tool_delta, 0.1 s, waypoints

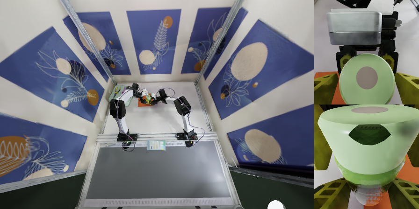R -107 850 546, -95 32 -1, -1 2 100, 50. L -112 803 546, 81 58 1, 2 -1 -100, 81. Camera 942, -2 86 50, 100 2 0

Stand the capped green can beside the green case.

R500500499501499500459 L501503499500501499501
